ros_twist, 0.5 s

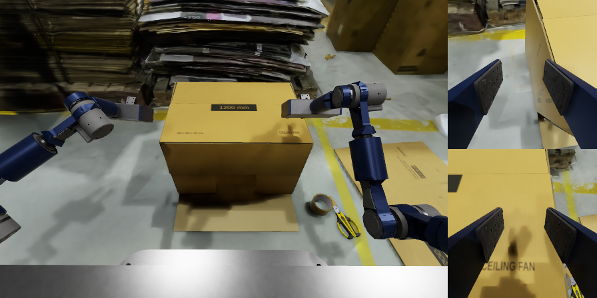R 732 -264 416, 68 0 -73, 0 -100 -1, 47. L 713 292 418, 69 -10 -72, -13 -99 1, 47. Base. Camera 117 1 924, 66 0 -75, 0 -100 0

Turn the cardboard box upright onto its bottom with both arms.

right_twist: {linear: {x: 0.000, y: 0.000, z: 0.000}, angular: {x: 0.00, y: 0.00, z: 0.00}}
right_gripper: {position: 0.047}
left_twist: {linear: {x: 0.042, y: -0.019, z: 0.001}, angular: {x: 0.03, y: 0.04, z: 0.26}}
left_gripper: {position: 0.047}
cmd_vel: {linear: {x: 0.000, y: 0.000}, angular: {z: -0.008}}
